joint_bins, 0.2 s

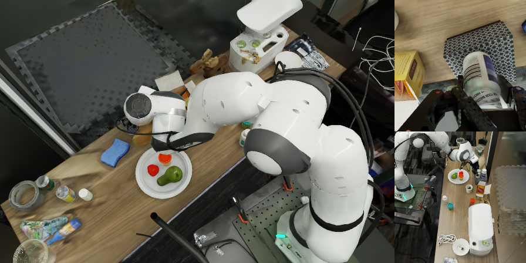R joints 28 28 -2 -112 -38 158 64, 630 299 110, 42 -5 -90, 10 100 -1, 46. Camera 55 379 1046, 40 -23 -89, -50 -87 -1

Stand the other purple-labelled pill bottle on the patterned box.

128 128 128 128 128 128 128 42
